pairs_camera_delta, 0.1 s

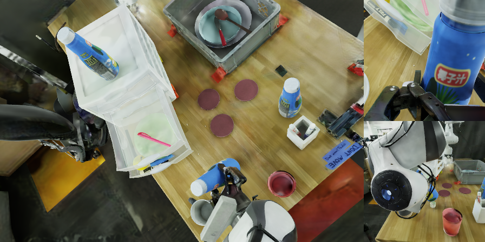R 103 168 812, -37 -49 79, 36 -86 -37, 67. Camera 979, -33 -28 -90

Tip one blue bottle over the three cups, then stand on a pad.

position x=-2 y=+9 z=+1 rotation rx=+16.1 ry=+14.7 rz=-15.6 grip=-40
